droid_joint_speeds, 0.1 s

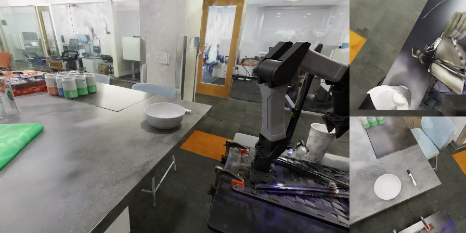R joints -145 74 58 -41 -1 11, -236 -180 32, -44 -34 -83, -44 89 -12, 36. Camera 96 643 345, 36 -84 -40, -91 -41 5

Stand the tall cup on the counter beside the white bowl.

[0.02, -0.01, -0.06, 0.09, 0.01, -0.01, 0.52]
